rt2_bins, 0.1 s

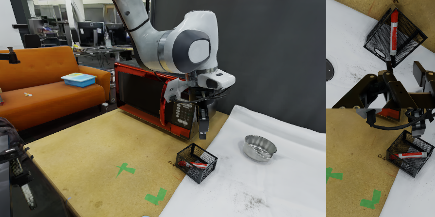R 674 -112 166, 13 -14 -98, 74 67 0, 37. Camera 268 -347 466, 61 65 -45, 75 -65 8

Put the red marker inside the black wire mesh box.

1 128 128 128 128 128 128 148
